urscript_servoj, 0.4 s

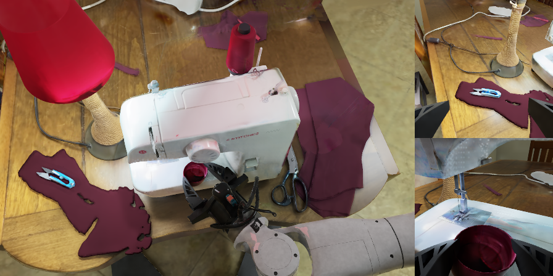R joints -56 -36 -8 -130 42 -5 -58, 336 -15 116, 85 44 -28, 46 -89 1, 51. L joints 130 -63 -166 -127 -17 48 -82, 259 412 274, 75 -33 -57, -39 -92 1, 90. Camera 106 3 796, 42 -8 -91, -18 -98 0
servoj([-0.9820, -0.6266, -0.1350, -2.2625, 0.7376, -0.0924, -1.0137]) # right
rq_move(111) # right
servoj([2.2659, -1.1018, -2.9005, -2.2233, -0.2895, 0.8452, -1.4316]) # left
rq_move(0) # left

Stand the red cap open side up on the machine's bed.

servoj([-0.9802, -0.7462, -0.0954, -2.1848, 0.7708, -0.0667, -1.0793]) # right
rq_move(152) # right
